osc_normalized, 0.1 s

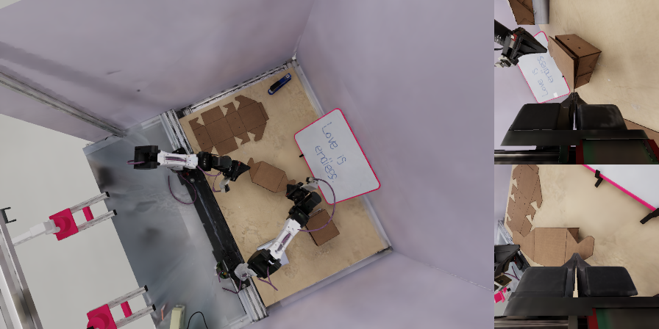R 436 -36 108, 26 69 -67, 57 -67 -47, 0. L 284 133 114, 55 -62 -56, -43 37 -83, 1. Camera 236 43 1490, 4 8 -100, 89 -45 0

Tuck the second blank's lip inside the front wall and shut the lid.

[-0.005, -0.001, 0.033, -0.048, -0.032, -0.008, 1.00, -0.035, 0.046, -0.002, -0.003, -0.001, 0.008, 1.00]
